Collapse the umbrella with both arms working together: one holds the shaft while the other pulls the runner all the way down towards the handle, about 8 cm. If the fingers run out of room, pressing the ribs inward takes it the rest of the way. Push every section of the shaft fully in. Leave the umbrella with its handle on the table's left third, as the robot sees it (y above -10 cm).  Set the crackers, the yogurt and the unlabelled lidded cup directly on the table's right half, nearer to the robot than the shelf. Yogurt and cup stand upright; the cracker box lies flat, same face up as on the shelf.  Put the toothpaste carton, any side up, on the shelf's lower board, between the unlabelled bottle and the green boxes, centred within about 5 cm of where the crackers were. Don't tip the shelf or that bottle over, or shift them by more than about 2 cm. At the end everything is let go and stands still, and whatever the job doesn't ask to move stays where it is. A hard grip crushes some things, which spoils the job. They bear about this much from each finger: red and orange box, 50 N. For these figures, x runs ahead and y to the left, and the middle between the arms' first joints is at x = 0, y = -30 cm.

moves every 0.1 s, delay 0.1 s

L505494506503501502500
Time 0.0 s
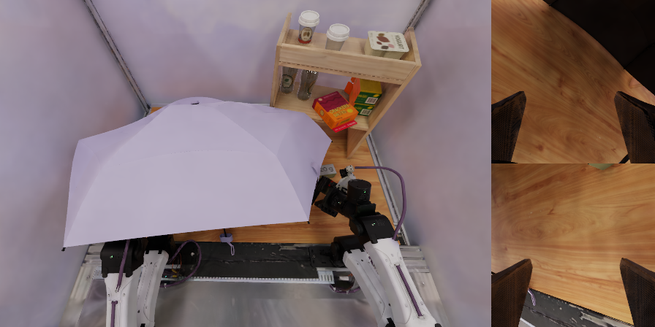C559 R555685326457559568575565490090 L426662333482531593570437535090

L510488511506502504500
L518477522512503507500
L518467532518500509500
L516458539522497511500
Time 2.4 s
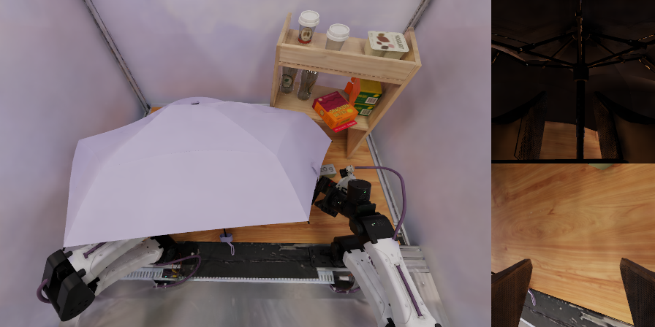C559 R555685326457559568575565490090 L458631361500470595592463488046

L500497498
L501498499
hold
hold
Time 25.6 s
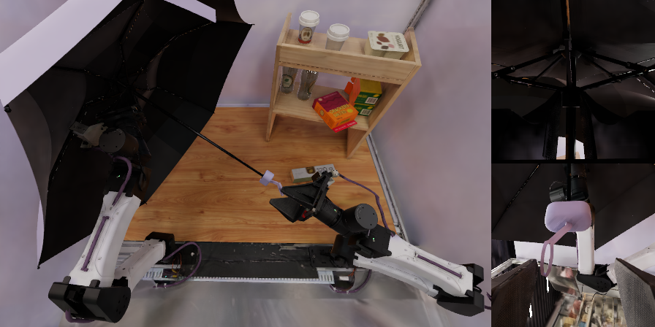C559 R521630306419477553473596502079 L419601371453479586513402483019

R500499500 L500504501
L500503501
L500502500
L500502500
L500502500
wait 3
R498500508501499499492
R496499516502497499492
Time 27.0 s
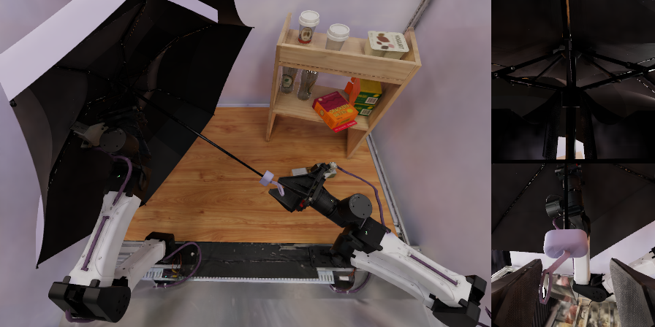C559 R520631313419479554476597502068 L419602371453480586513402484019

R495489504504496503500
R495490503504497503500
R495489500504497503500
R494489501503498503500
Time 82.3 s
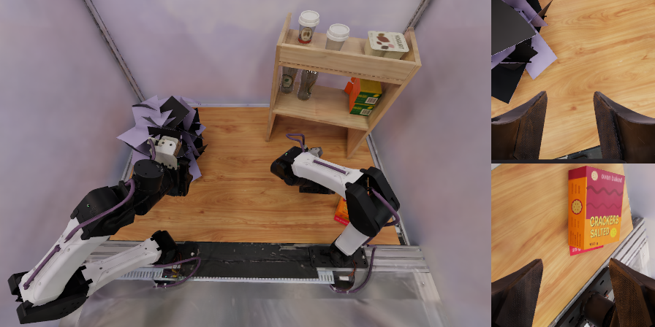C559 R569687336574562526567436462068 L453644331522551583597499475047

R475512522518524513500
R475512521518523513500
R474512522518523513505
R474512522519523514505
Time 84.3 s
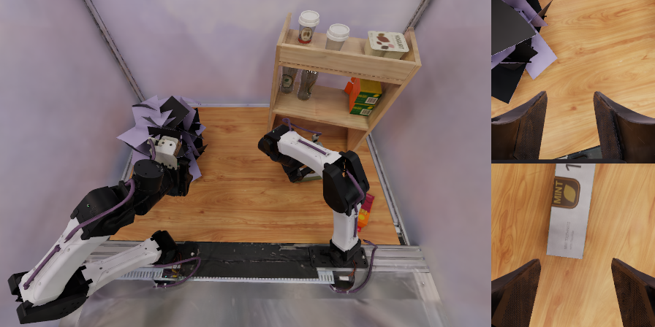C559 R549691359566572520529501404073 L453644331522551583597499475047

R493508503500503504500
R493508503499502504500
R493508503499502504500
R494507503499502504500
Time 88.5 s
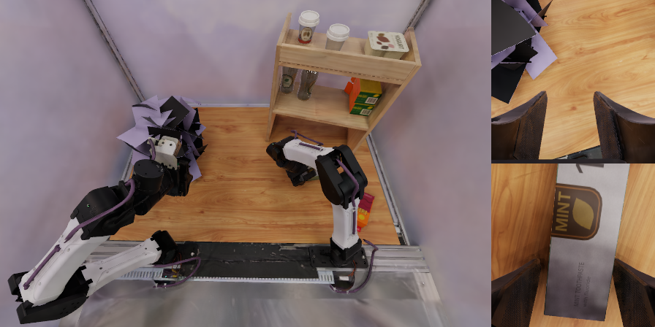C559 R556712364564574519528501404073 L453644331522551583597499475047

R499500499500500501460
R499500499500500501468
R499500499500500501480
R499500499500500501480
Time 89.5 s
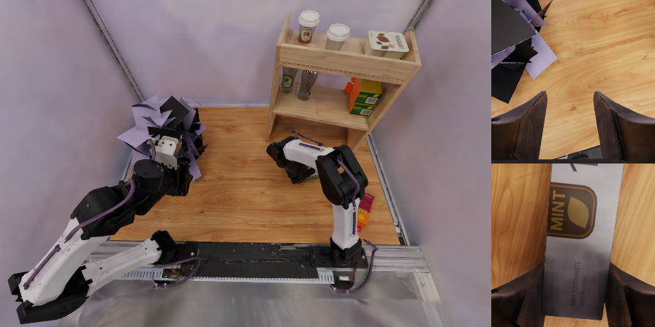C559 R556712364564574520528501404050 L453644331522551583597499475047

R499489499
R499478499
R499462497
R499446496500498500490
R498432490503492500490
R497426482504485499490
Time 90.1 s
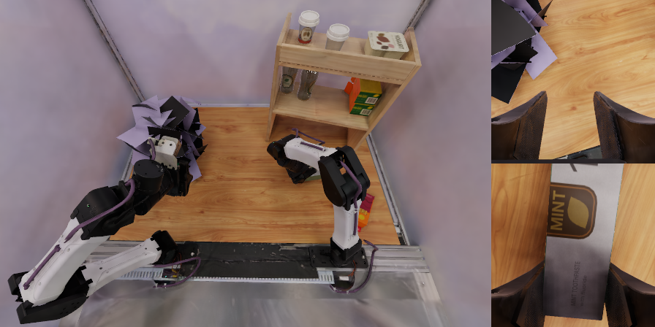C559 R556709362564575517528498404050 L453644331522551583597499475047

R500428472504478497490
R501436465502473494490
R508445471502472491490
R512448482503471490490
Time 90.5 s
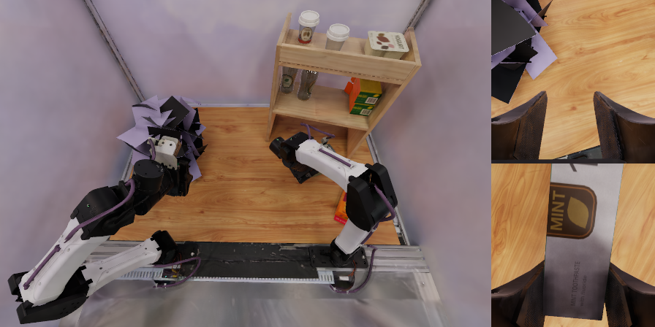C559 R554688353555577532545505411050 L453644331522551583597499475047

R515449493504471489490
R514449499505470490490
R512448504507469490490
R512449505507469491490
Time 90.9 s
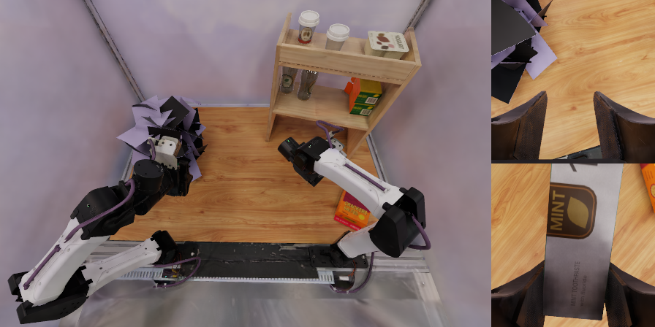C559 R557677347548576544564503424050 L453644331522551583597499475047

R511448507508470491490
R510448508508470492490
R509450508508471493490
R506449508508471495490
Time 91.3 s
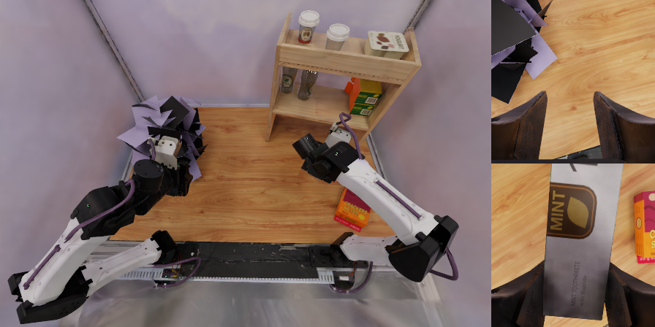C559 R562664345536572560586500449050 L453644331522551583597499475047

R501453510508474497490
R497455511508478499490
R493463514509485501490
R492469515509490502490
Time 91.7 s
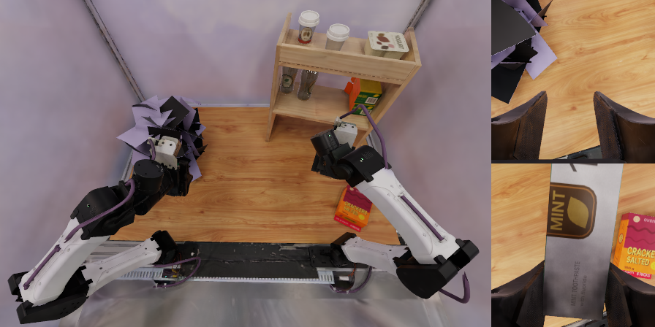C559 R565657343525571566595495469050 L453644331522551583597499475047

R492473514510495504490
R492474514511497505490
R492473515511499505490
R492473515512499505490
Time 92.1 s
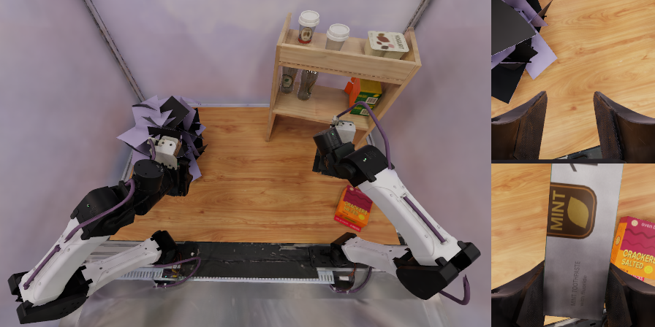C559 R565656343522572566597493475050 L453644331522551583597499475047

R493475514511500505490
R495483511508500504490
R498491506505501502490
R500497503
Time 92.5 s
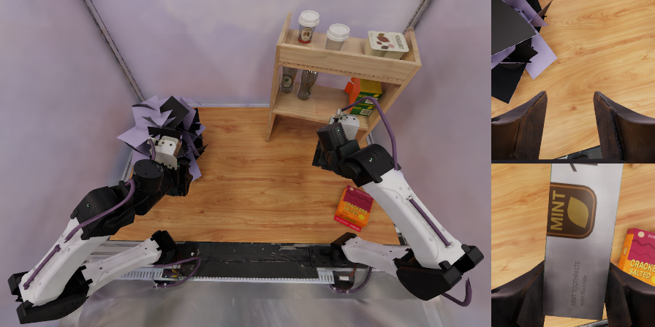C559 R563650346518567572597499476050 L453644331522551583597499475047

hold
hold
hold
R502500499
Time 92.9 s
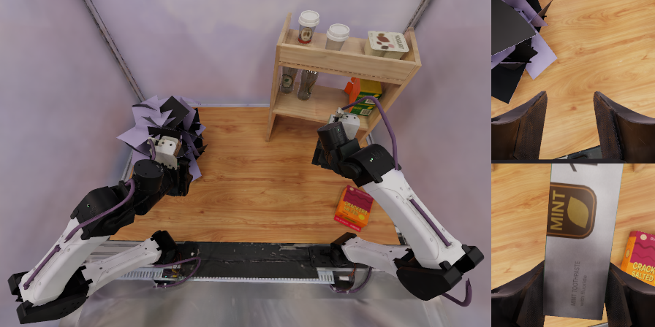C559 R563650347517566573597501476050 L453644331522551583597499475047

hold
hold
hold
hold
hold
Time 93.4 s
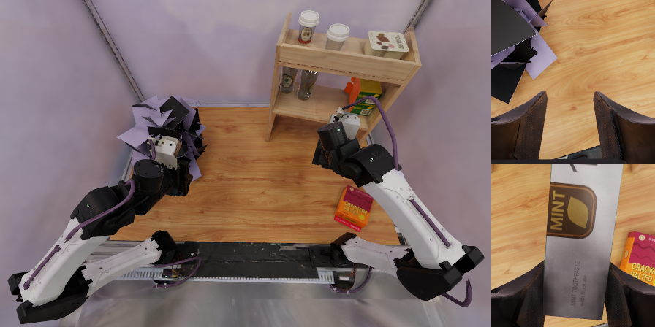C559 R563649347518565573597500475050 L453644331522551583597499475047

hold
R503504508
R505506518498500500490
R508509531
R506513542496497500490
R500512540496495501490
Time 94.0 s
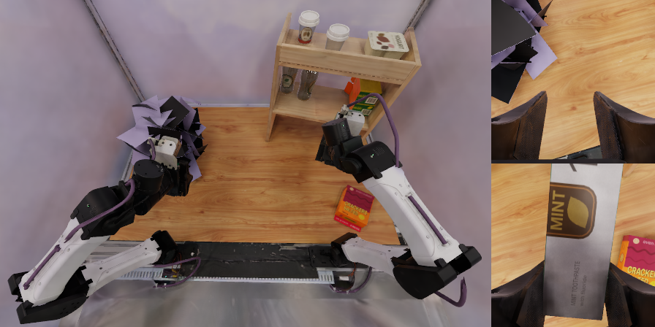C559 R567650349522565573596500471050 L453644331522551583597499475047

R497511541497493502490
R496509541498493503490
R498510544498493504490
R500512546497494504490
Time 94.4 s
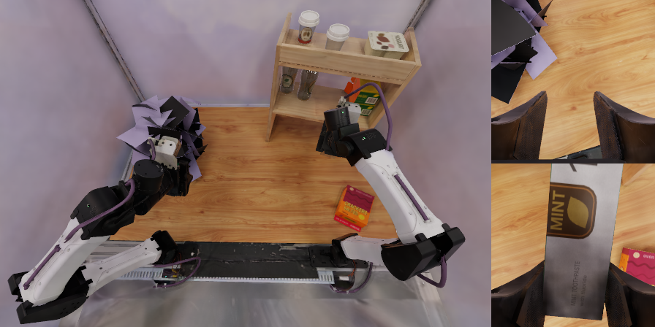C559 R571654362524569569595497470050 L453644331522551583597499475047

R499510544498493504490
R498506542499493504490
R497502541500493503490
R498500539500493503490
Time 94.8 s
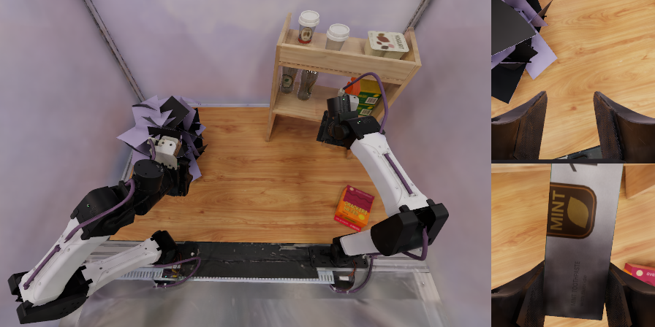C559 R574657373523572566595497470050 L453644331522551583597499475047

R496501530500494503490
R497502526499494503490
R496503522499494503490
R497502523499494503490
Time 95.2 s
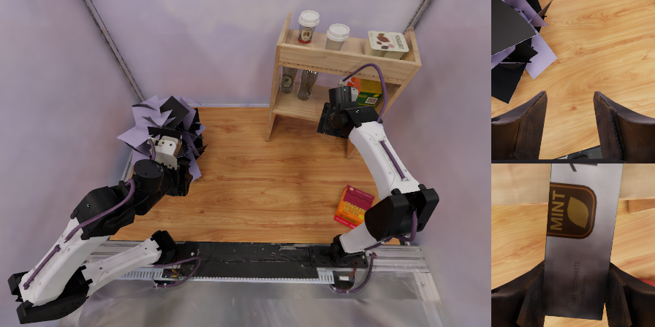C559 R575657381522572566596498470050 L453644331522551583597499475047

R497505519498495503490
R496505516498495502490
R495505514498495502490
R495505513498495502490
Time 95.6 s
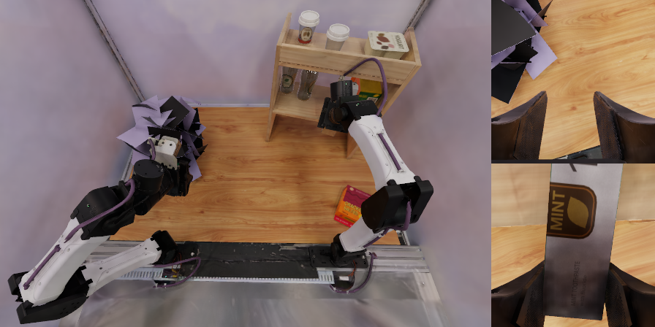C559 R576657386521572566596499471050 L453644331522551583597499475047

R496505513498495503490
R497506513497495503490
R497507510497495502490
R496507507497495502490
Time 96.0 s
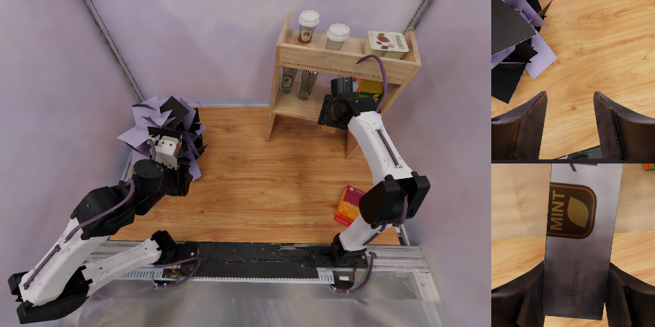C559 R577656389521572567596499471050 L453644331522551583597499475047

R494507503497495502490
R494506503498495502490
R494506503498495502490
R494506503498495502490
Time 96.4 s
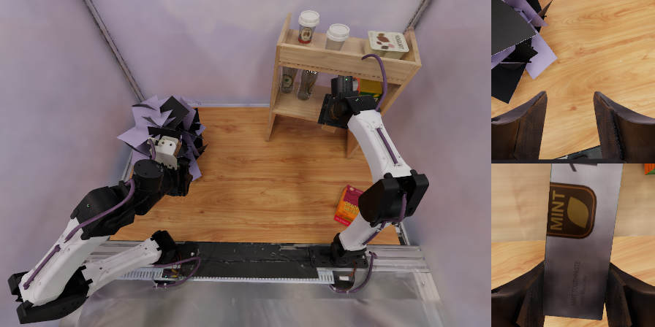C559 R577657390521572566596499472050 L453644331522551583597499475047

R495505503498496502490
R496504503499497502490
R498501502
hold
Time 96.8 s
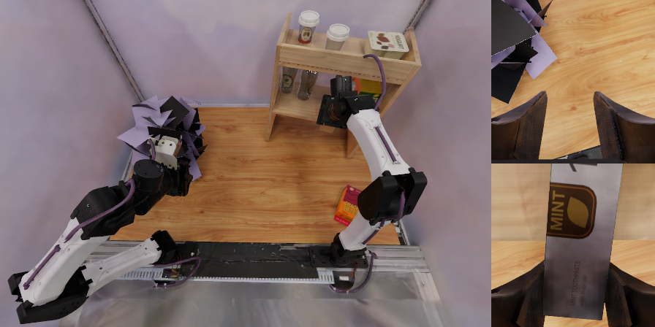C559 R576658391517574565597500475050 L453644331522551583597499475047

hold
hold
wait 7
R501500500498501500490
R500502500496501501490
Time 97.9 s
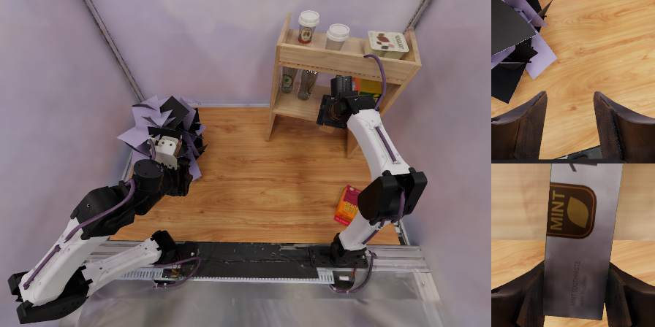C559 R575658391516574565597500476050 L453644331522551583597499475047

R500504499496501501519
R500509497495501501519
R498513487494500501517
R496513480494500501500
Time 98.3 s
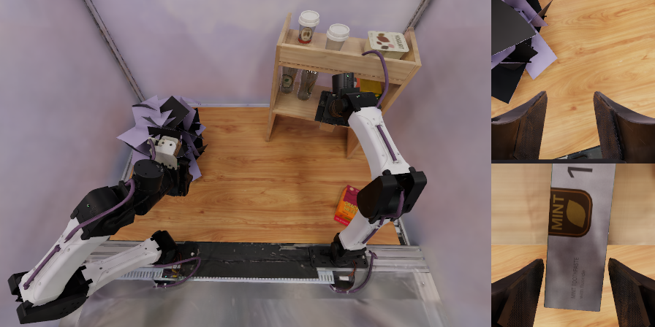C559 R576656392516573567597501476067 L453644331522551583597499475047

R492512466494500501500
R488511452494500501500
R486505444495501500500
R483499443496501500500
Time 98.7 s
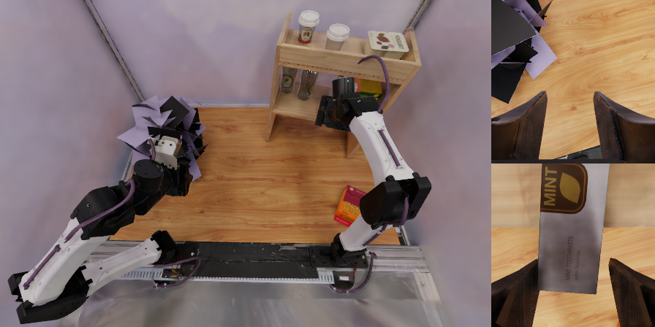C559 R575656386516574566597501476068 L453644331522551583597499475047

R487503450495501500500
R487496455498499498500
R485486460502497497500
R481473471508494496505
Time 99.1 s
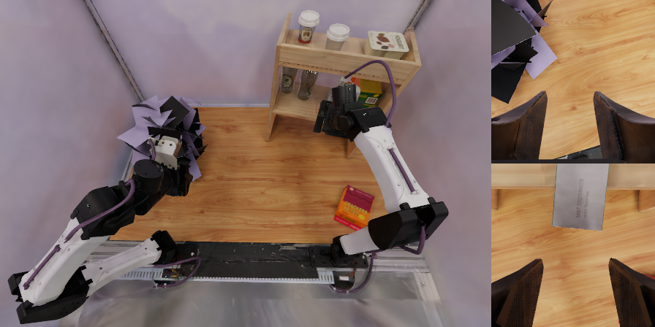C559 R569649375513569571597504478068 L453644331522551583597499475047

R481464482512492495505
R484461493515492494507
R483456503518490494500
R484448509521489494506
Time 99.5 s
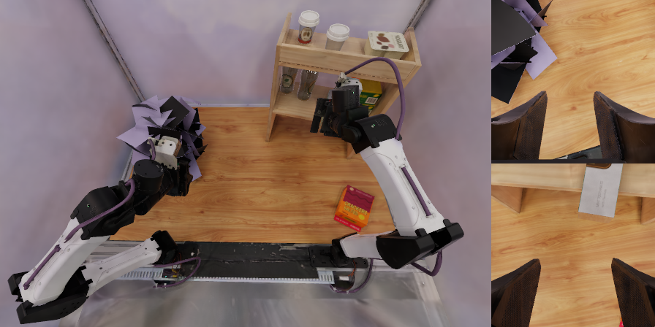C559 R564638370509559580599505485073 L453644331522551583597499475047

R485440512523489494500
R491433519523491495505
R495431524522492495500
R502435531519494495500
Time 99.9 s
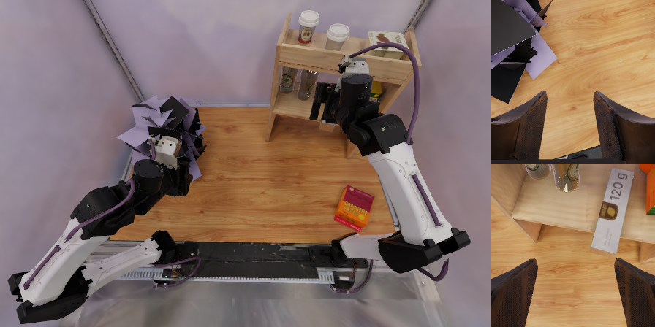C559 R560617373502535594600503497080 L453644331522551583597499475047

R506445538515495495500
R509457543510496495500
R509461542508495496500
R505471534505495497500
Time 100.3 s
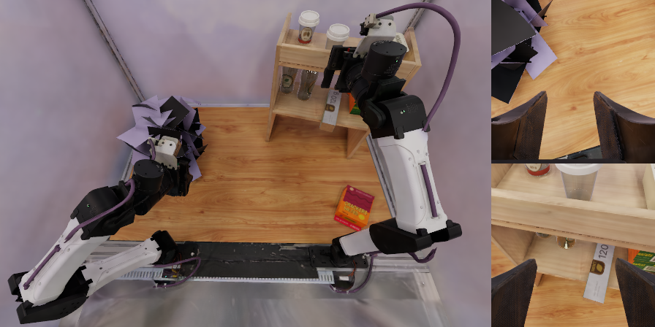C559 R564593384502514599600502498081 L453644331522551583597499475047

R502483526502494497500
R496503515496494497500
R493516510493495497500
R492524507491496497500
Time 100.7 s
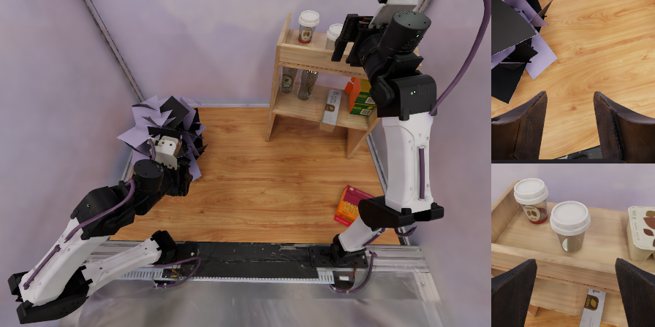C559 R568581390502502600600502498081 L453644331522551583597499475047

R492525507491496497500
R493524507492497497500
R493523507492497497500
R494520507493497498500
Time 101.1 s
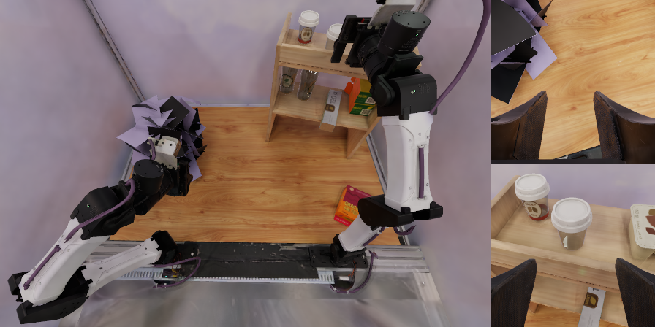C559 R567582391500504600600501500081 L453644331522551583597499475047

R495518507494498499500
R497513505496499499500
R498506501
hold
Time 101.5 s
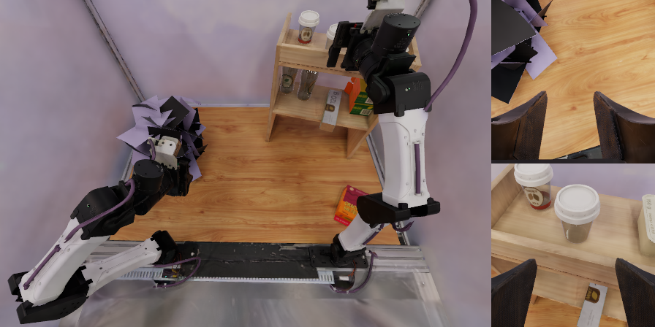C559 R566587392498510599600500502081 L453644331522551583597499475047

R501497498
R501495497
R501494497
R501494497
R501494497
R501494497
R501494497
R501494498
R501495507503500501500
R502496517504500501500
R502497530505500501500
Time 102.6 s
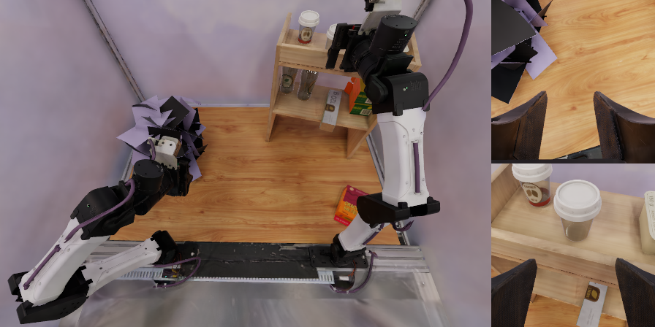C559 R566588393498511599600499502081 L453644331522551583597499475047

R501500542505500501500
R500504539503500500500
R500508537502499500500
R499506531503499500500
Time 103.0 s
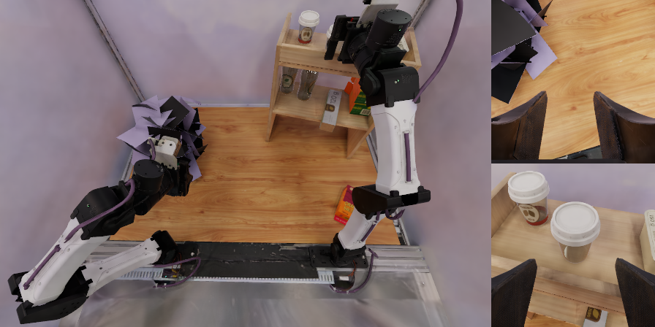C559 R566588402499507600600500501081 L453644331522551583597499475047

R500498523504499500500
R500497524505499500500
R500500524504499500500
R501503524503499500500
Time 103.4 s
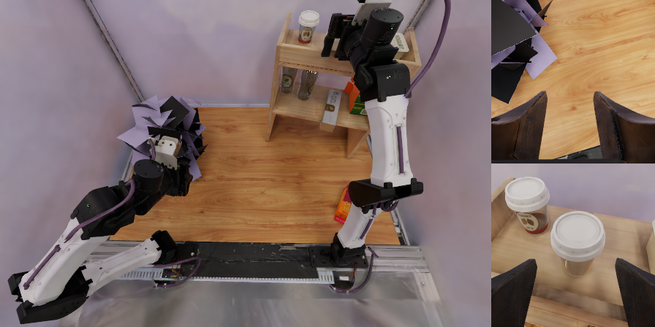C559 R566588406499505600600500501081 L453644331522551583597499475047

R501504521
R501503519502499500500
R500503518
R500503518503499500500
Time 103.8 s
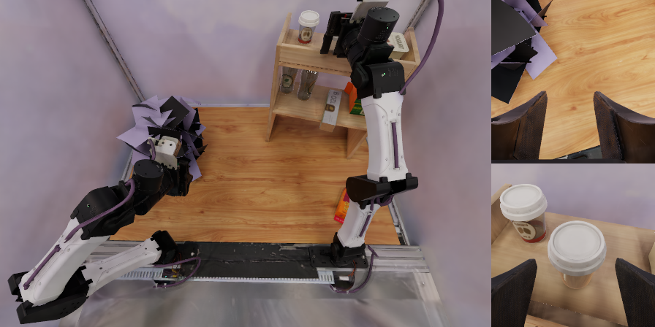C559 R566588411500503600600500500081 L453644331522551583597499475047

R501504519503499500500
R501507518
R501508516
R500511515
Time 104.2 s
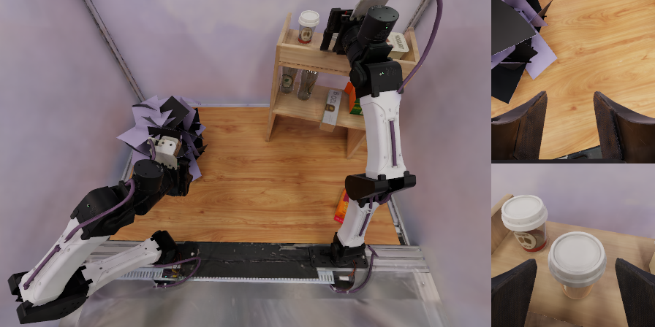C559 R566586413500498600600500500081 L453644331522551583597499475047

R500512514
R500510512
R500509511
R500509511
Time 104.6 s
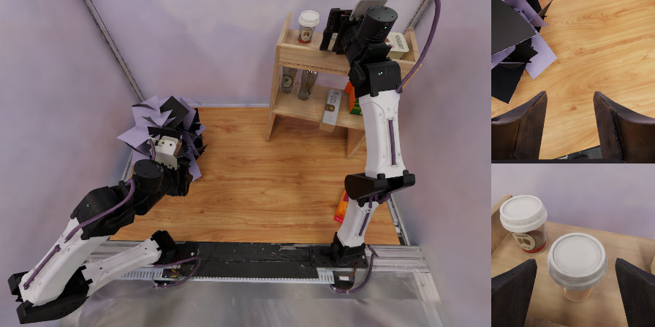C559 R566587414500498600600500500081 L453644331522551583597499475047

R500508510
R500505506
hold
R500495498
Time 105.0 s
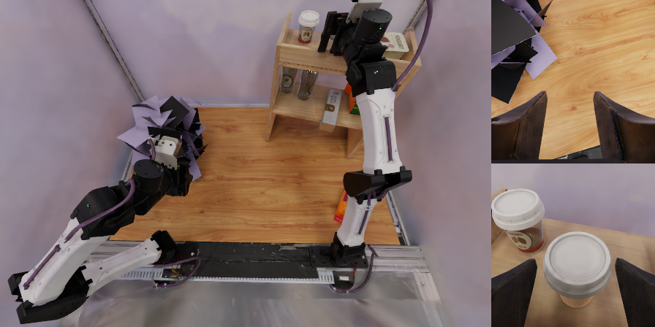C559 R566591417499501600600500501081 L453644331522551583597499475047

R500494497
R501495497
R501496498
hold
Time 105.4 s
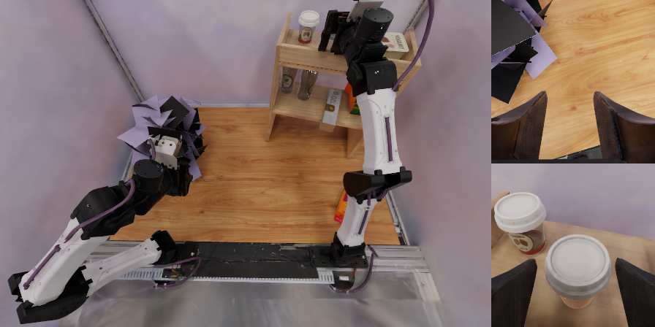C559 R566590417499499600600500501081 L453644331522551583597499475047

hold
R500503500
R500506501
R500506501
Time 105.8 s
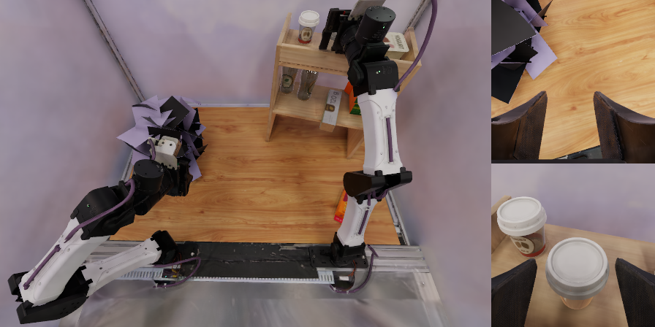C559 R566588416499498600600500501081 L453644331522551583597499475047

R500505501499500500472
R500506501498500500472
R500504500499500500479
R500501498499500500490
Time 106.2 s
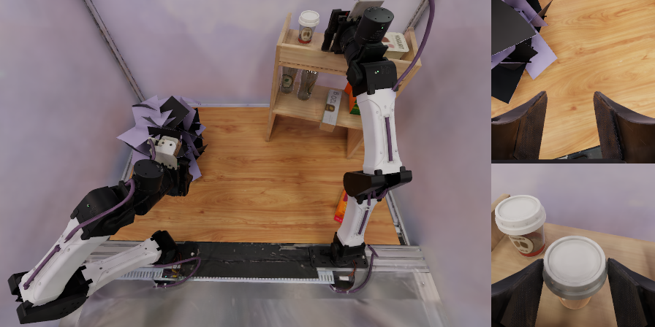C559 R566589417499498600600500501064 L453644331522551583597499475047

R500501498499500500490
R500502498499500500490
R500501498
R500501498
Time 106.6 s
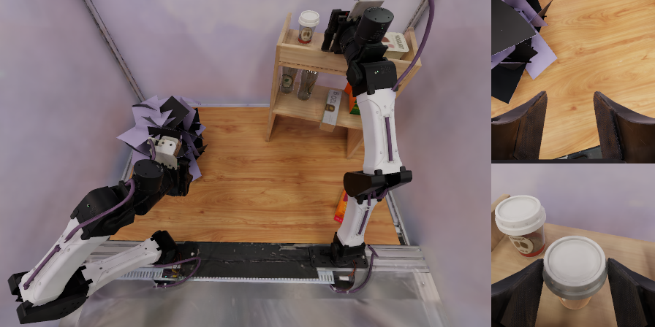C559 R566589417499498600600500501064 L453644331522551583597499475047

R500501498
R500501498
R500501499
R500501499
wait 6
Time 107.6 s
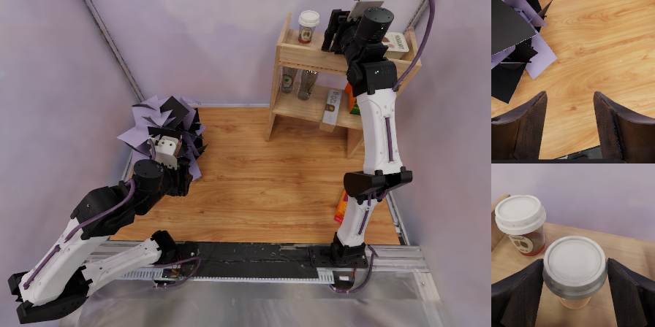C559 R566589417499498600600500501064 L453644331522551583597499475047

hold
hold
hold
hold
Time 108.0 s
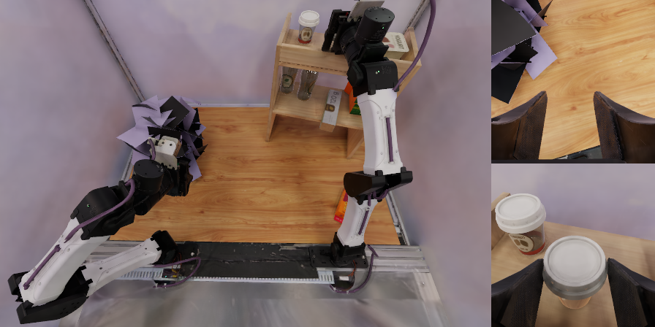C559 R566589416498499600600500502064 L453644331522551583597499475047

R500493500503500500490
R500485499506500500490
R500476497510500500490
R500468496513500499490
R500458493517500499490
R499447490521500500490
R499443482521500500490
R499442475520500500490
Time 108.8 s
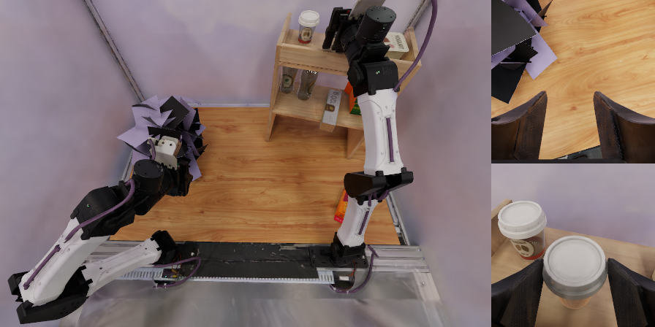C559 R566587416498496600600499501064 L453644331522551583597499475047

R500452463514500500490
R500461454508500500490
R498470461506500501490
R497476460503500501490
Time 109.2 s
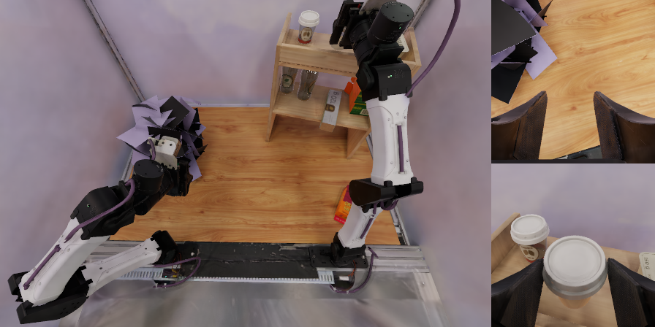C559 R567577407498488599600499502064 L453644331522551583597499475047

R497488462499500500490
R497497465495501500490
R498505463494502500490
R499509460494503501490
